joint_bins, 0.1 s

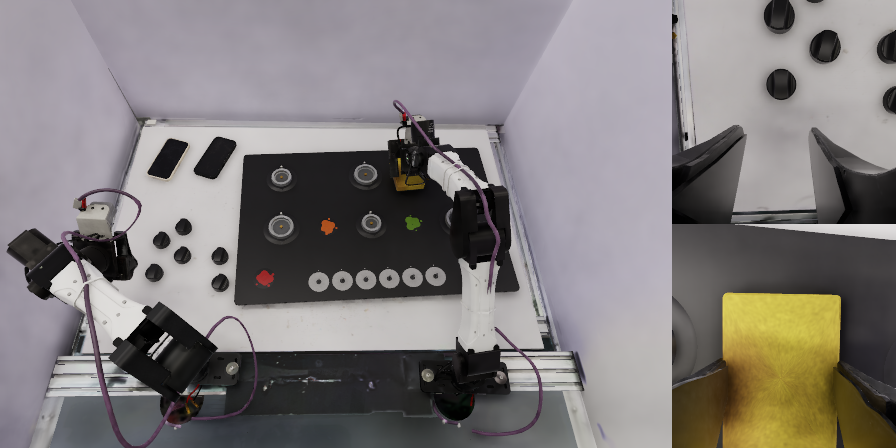R joints 10 132 104 -22 1 1, 562 -201 55, 63 10 -77, 17 -99 1, 70. L joints 59 63 52 -52 38 48, 192 462 172, 71 -1 -71, 1 -100 2, 46. Camera -166 5 992, 50 -1 -87, 3 -100 2

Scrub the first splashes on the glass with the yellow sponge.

128 130 124 133 128 128 89 128 128 128 128 128 128 137
